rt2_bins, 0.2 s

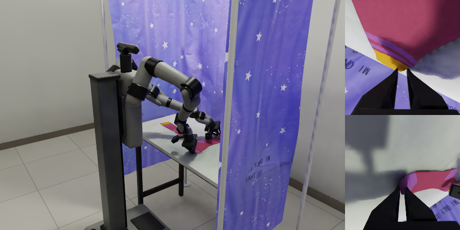R 289 -201 14, 33 1 -95, 81 52 28, 10. L 582 -110 19, 62 -11 -78, -31 87 -38, 20. Camera -733 -1428 823, 55 76 -34, 81 -58 0

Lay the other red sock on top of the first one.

0 128 128 127 128 128 128 255 128 128 126 128 128 128 230
